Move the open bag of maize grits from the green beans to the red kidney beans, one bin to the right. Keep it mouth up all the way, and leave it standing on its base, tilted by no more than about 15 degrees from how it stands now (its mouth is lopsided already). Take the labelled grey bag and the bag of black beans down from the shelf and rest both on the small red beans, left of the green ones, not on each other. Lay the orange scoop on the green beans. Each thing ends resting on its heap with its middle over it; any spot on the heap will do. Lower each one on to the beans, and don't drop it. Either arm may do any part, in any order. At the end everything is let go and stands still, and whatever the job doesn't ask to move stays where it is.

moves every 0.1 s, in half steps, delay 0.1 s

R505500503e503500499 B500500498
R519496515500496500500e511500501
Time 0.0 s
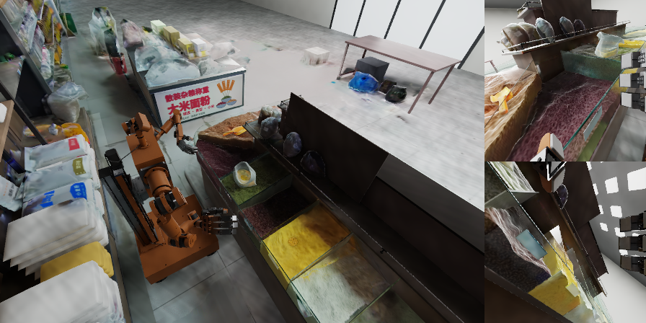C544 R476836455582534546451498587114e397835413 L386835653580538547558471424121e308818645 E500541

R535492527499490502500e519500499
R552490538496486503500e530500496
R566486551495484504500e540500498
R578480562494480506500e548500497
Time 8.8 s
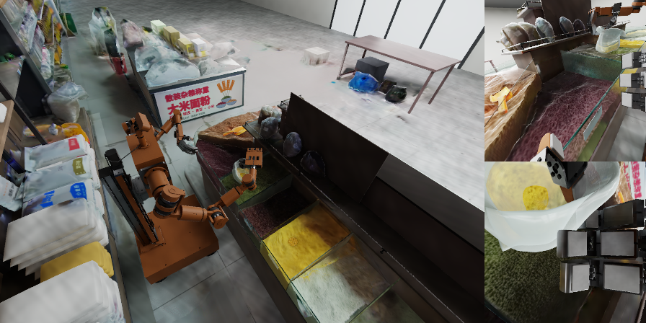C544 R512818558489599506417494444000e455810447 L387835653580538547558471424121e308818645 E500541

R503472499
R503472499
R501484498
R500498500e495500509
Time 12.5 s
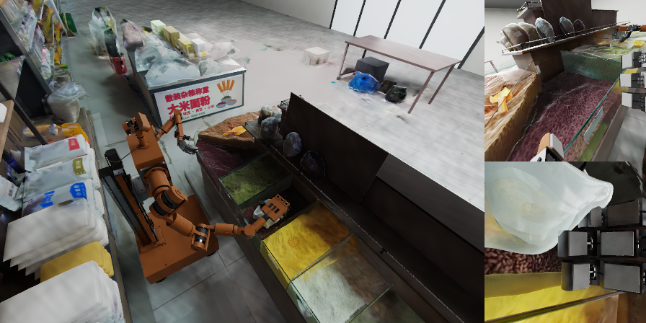C544 R557851480499597523401495515000e438825424 L388835653580538547558471424121e309818645 E500541

R504526497510500508500
R503516499506500506500
R500518500
R500526500
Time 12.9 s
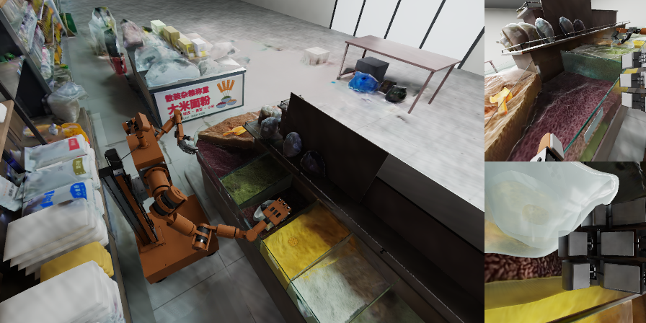C544 R558855479494596529402489515000e440823423 L388835653580538547558471424121e309818645 E500541

R499516502500500500540
R499504502500500500540
R497502501500500500519
hold
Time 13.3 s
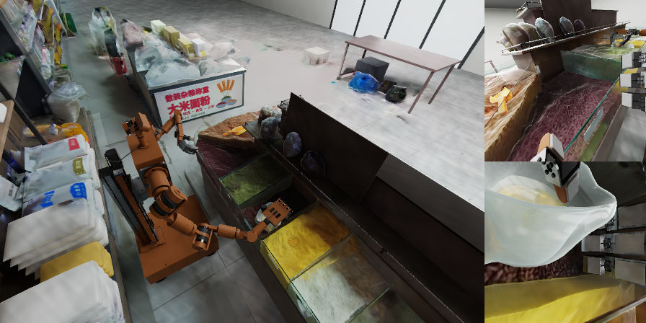C544 R558857480494596529402490515044e441823424 L388835653580538547558471424121e309818645 E500541

hold
hold
hold
R490500506500500500535
R480500512500500500535
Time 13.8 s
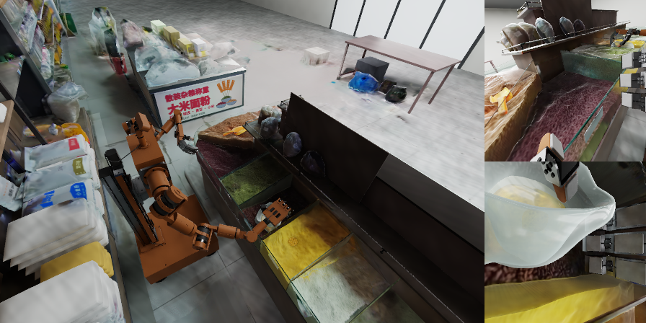C544 R558857480495596529402490515059e441823424 L388835653580538547558471424121e309818645 E500541

R484502507500500500509
R495490502
R500478500
R500474500
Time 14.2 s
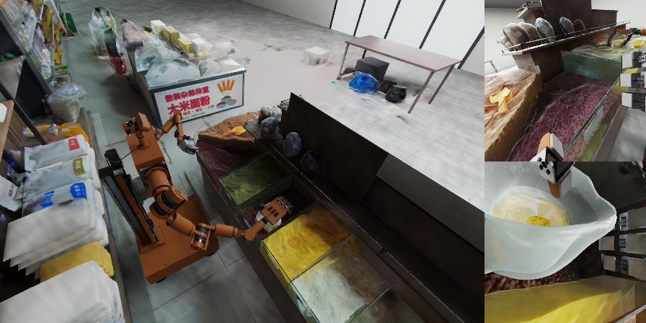C544 R555856482494595529402489515081e437825425 L388835653580538547558471424121e309818645 E500541

R500474500
R501474498
R500474500
R500478500
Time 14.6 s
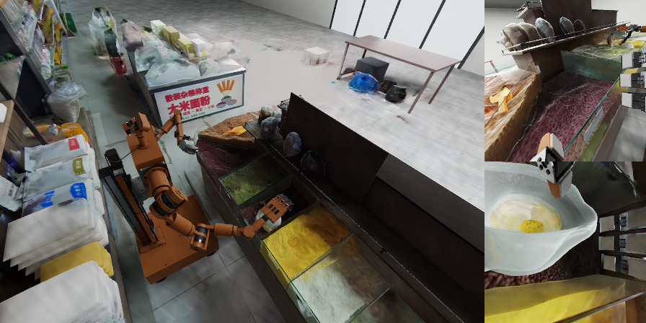C544 R555849482494595530402490515081e436825424 L388835653580538547558471424121e309818645 E500541

R501478498
R501474498
R500474500
R500476500
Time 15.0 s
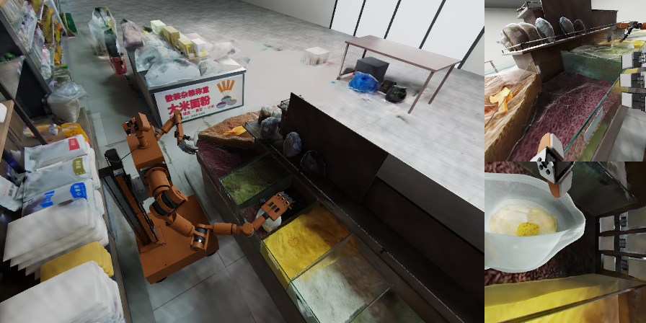C544 R556843482494595530402490515081e436826423 L388835653580538547558471424121e309818645 E500541

R501474498
R501472498
R500474500
R500480500
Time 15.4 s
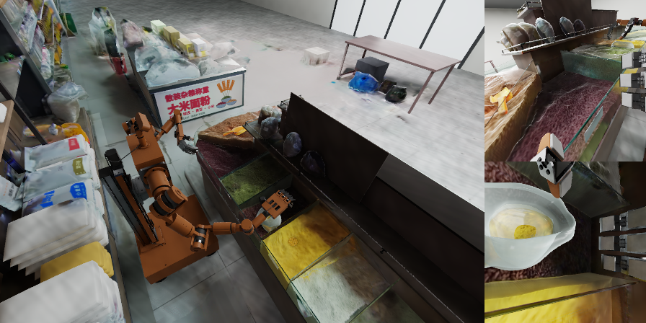C544 R555837482494595530402490515081e436826422 L388835653580538547558471424121e309818645 E500541

R501480498
R501476498
R501474498
R501474498
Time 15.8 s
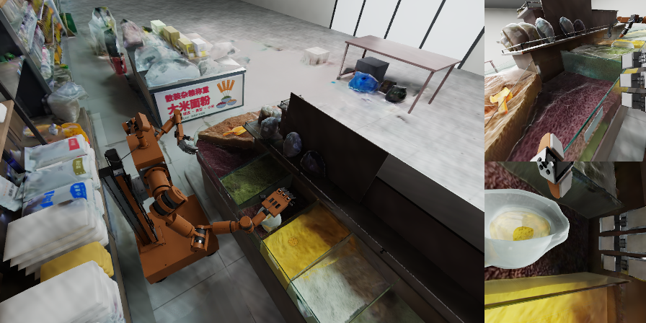C544 R555833482494595530402489515081e436826421 L388835653580538547558471424121e309818645 E500541

R501474498
R500472500
R500472500
R501474498
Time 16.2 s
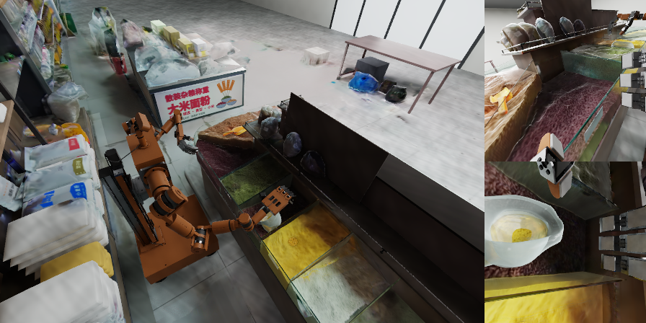C544 R555827482494595529402489515081e436826420 L388835653580538547558471424121e309818645 E500541

R501486498
hold
hold
hold
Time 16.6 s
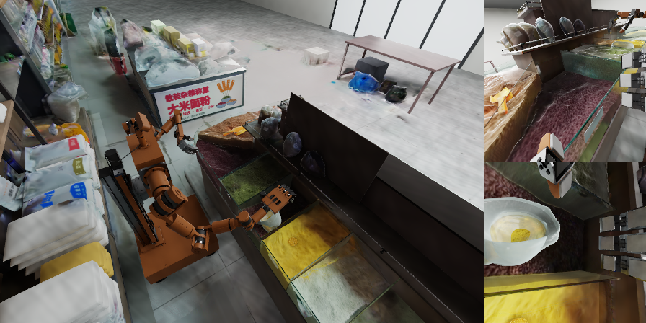C544 R555824482494595529402489515081e437825419 L388835653580538547558471424121e308818646 E500541

hold
L499498506503500499500e498498503
L497492521511502497500e491490516
L494484543519502495500e481476530
L492474564529504493500e473464544
L488462578537508491500e466450557
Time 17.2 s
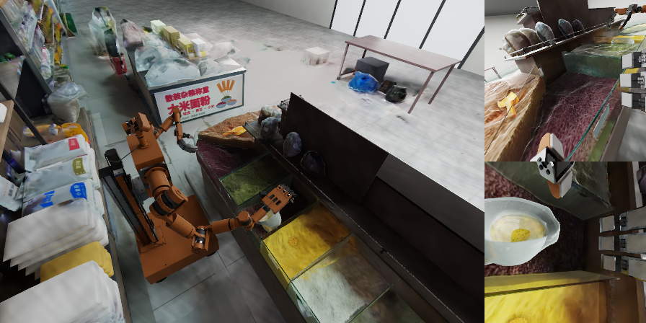C544 R555824482494595529402489515081e437825419 L386832659582530549556478420121e305814650 E500541

L484450590544512490500e458436563
L482438598553514491500e454422566
L478424600558518491500e451406567
L477414595560524495500e451394562
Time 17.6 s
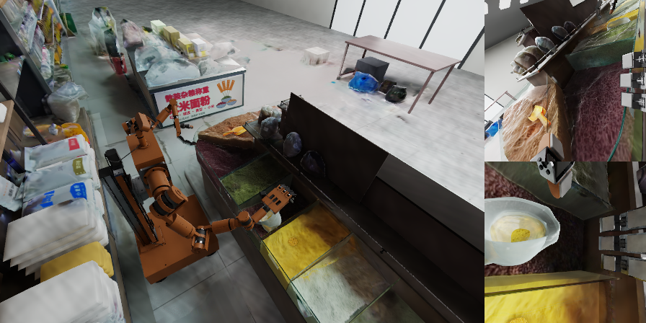C544 R555824482494595529402489515081e437825419 L383820678589505546546504411121e297800663 E500541

L474406588563528498500e453380556
L472400578563532503500e453372547
L470398570562536507500e457364536
L470398559562536512500e462362522
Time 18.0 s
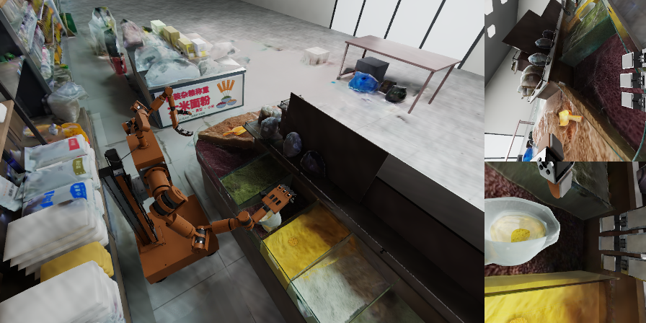C544 R555824482494595529402489515081e437826419 L378799696597488521524545414121e287774674 E500541

L466400548559536517500e466362511
L467410534554538523500e478368499
R501506498e499490502 L466410532549534523500e479376488
Re497482501 L468420521543532526500e485386482
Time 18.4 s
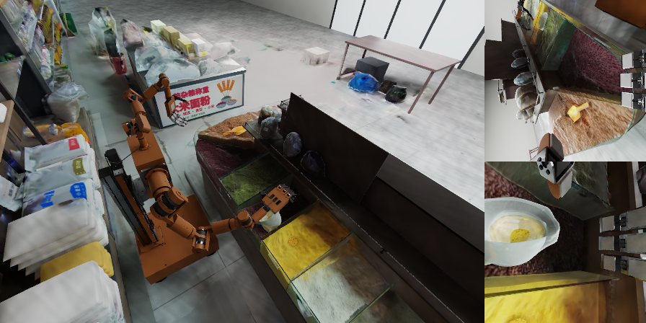C544 R556825482495596529402490515081e437827419 L371779704599499488493578437121e280746675 E500541

R499488502 L468424516538528526500e488394477
L473440512533522523500e491412475
L477452508525518521500e495430476
L482464504518512517500e499450481
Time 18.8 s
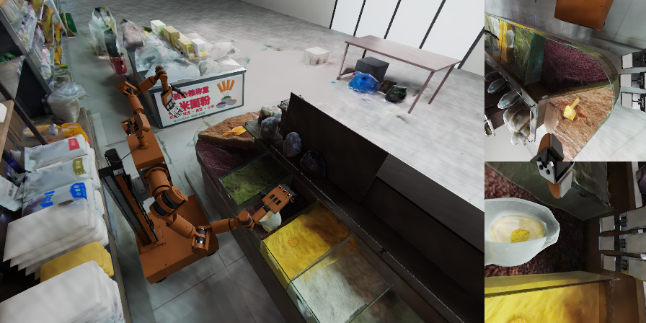C544 R555824482494595529402489515081e437826419 L365765707593522471468587463121e277726671 E500541

L489478503511506509500e498470487
L496492503e498490495
hold
hold
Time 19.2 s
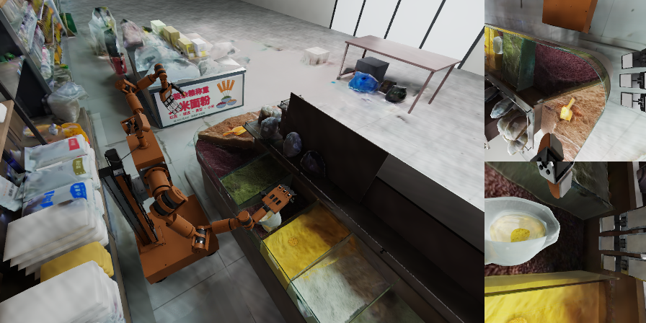C544 R555824482494596529402490515081e437826419 L363761708590529468461587471121e277720669 E500541

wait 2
B501498494
B502496488
B503494483
B504493481
B505492478
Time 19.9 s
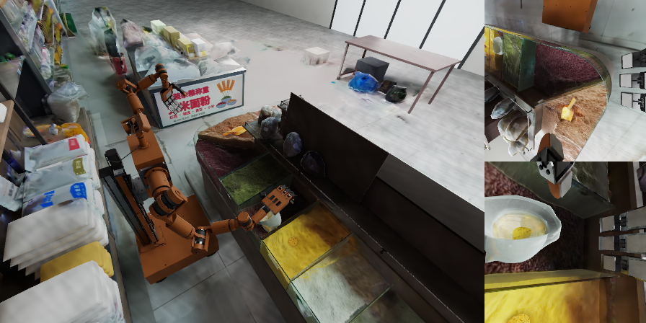C544 R556825479495596529402490516081e437826418 L366761707590529467461588471121e280720669 E500541

B505491478
B505491478
B505491477
B505491477
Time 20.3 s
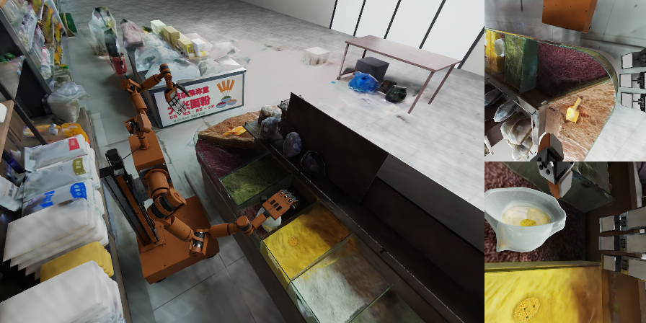C544 R556825470496596529402490520081e435826413 L376761705589529464460588473121e288720670 E500541

B505491477
B505491477
B505491477
B505491477
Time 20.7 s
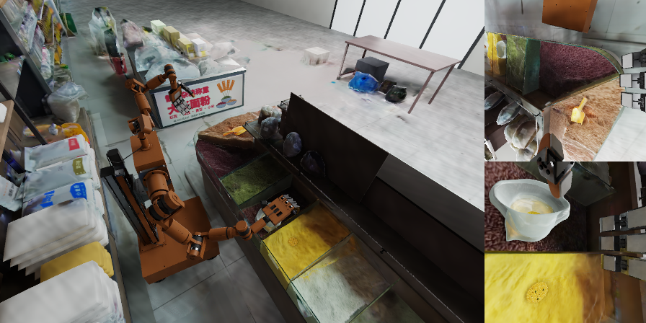C544 R557825461497596529403490523081e434826409 L386761702587529460459588474121e296720671 E500541

B504492477
B504492477
B505492477
B505491477
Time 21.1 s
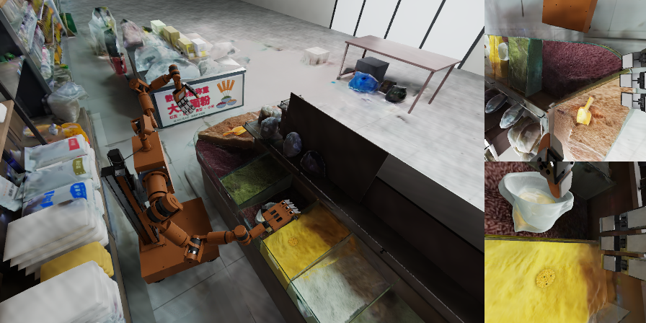C544 R557825451498596529404490527081e432826404 L395761699585529457458588476121e305720672 E500541

B505491477
B505491477
B505491477
B505491477
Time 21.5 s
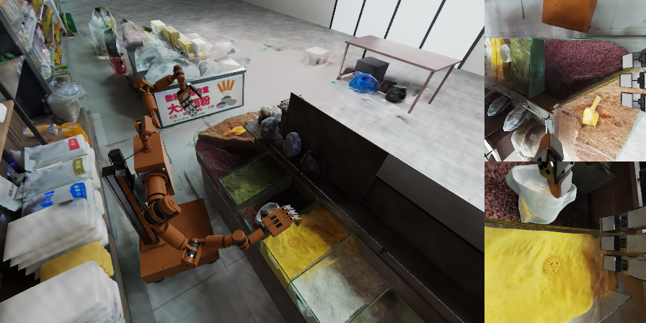C544 R556825442499596529405490531081e430826399 L405761696584529454457588478121e313720672 E500541

B505491477
B505492477
B505492477
B505492477
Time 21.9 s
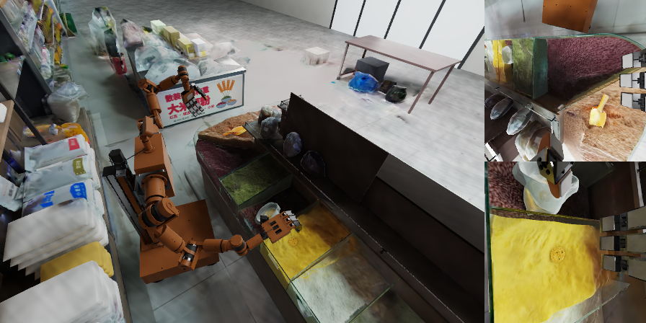C544 R556825432500596529407490535081e427826395 L414761692582529451456588479121e322720672 E500541

B505491477
B505491478
B505491478
B505491477
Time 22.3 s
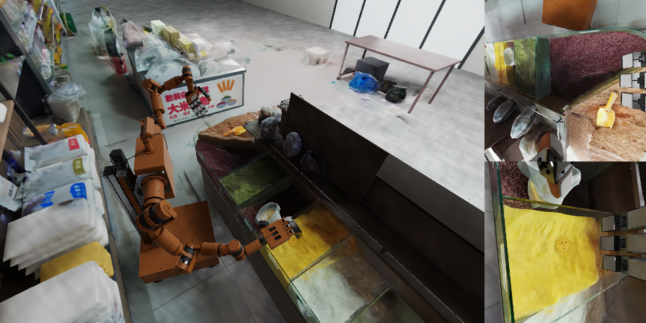C544 R555825423501596529408490538081e425826391 L424761688580529447455588481121e330720671 E500541

B505491477
B505492477
B505492477
B505492477
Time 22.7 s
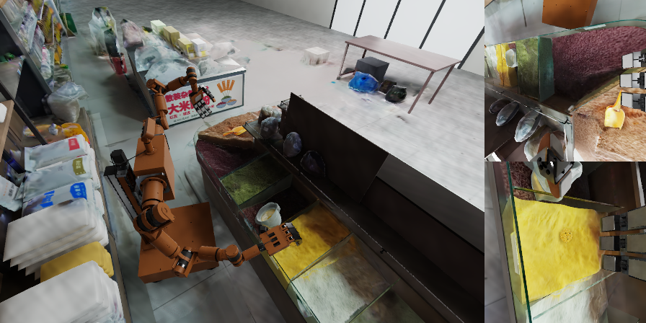C544 R553825413502596529410490542081e422826386 L433761684578529444455588483121e339720671 E500541

B505491477
B505491477
B505491477
B505492477
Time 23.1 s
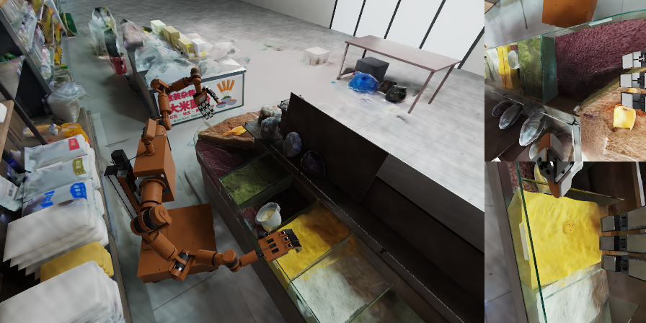C544 R552825404504596529411490545081e419826382 L441761679575529441454588485121e347720670 E500541

B505492477
B505492477
B505491477
B505491477
